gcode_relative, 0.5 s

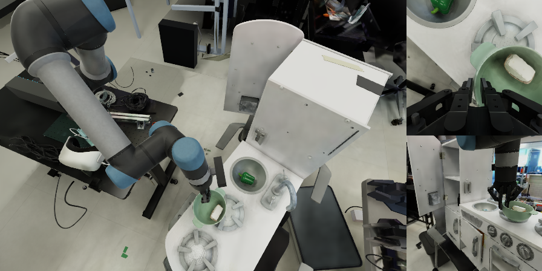R 714 -138 79, 20 1 -98, 50 -86 9, 13. Camera 782 -325 802, -21 47 -86, 91 41 0

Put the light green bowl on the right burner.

G91 G1 X0.0 Y-0.4 Z3.0 A0.0 B0.0 C0.1 S0.1
